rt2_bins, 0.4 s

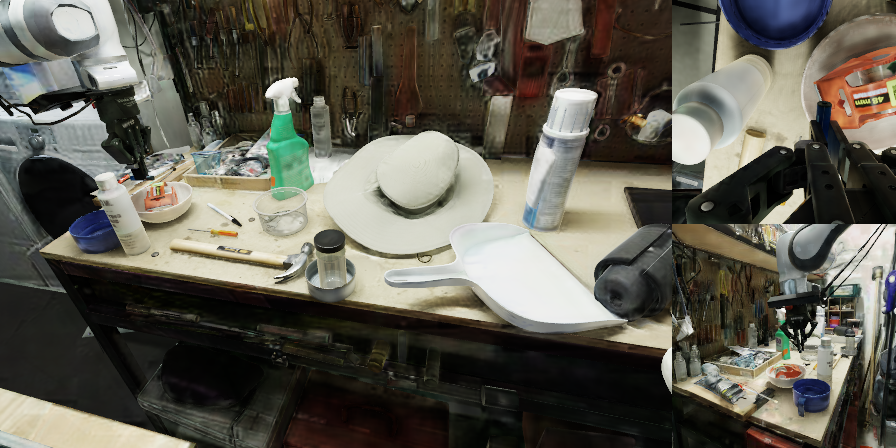R 498 -18 135, -10 -5 -99, 97 20 -11, 9. Camera -53 -614 453, 79 26 -56, 27 -96 -6

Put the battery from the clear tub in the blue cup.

0 104 165 115 129 120 148 255
